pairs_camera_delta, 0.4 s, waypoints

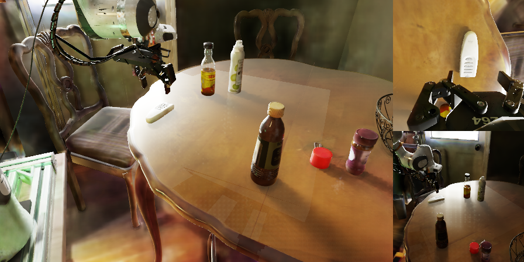R -133 -137 909, 6 74 66, -89 -26 38, 88. Camera 485, 0 -83 -55

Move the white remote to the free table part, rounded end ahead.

position x=+2 y=+57 z=+46 rotation rx=-8.3 ry=-2.2 rz=+3.2
